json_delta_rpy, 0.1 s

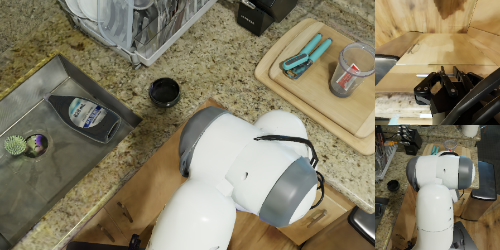R 456 -311 62, 31 -22 -93, 58 81 0, 34. Camera 1 -60 1199, 45 4 -89, 9 -100 0

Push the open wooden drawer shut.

{"arm": {"position": {"x": -5.5, "y": 3.8, "z": 2.8}, "rotation": {"roll": 0.3, "pitch": 0.4, "yaw": 0.0}, "grip": 0.46}}
